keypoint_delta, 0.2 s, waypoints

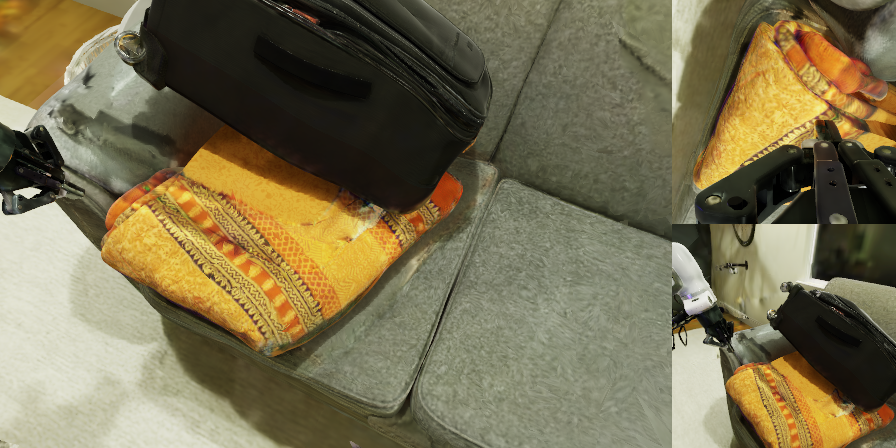R -377 572 408, 36 92 17, 3 -19 98, 2. Camera 840, 0 85 52, 100 0 0

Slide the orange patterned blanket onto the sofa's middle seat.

R478522516502501487510498494
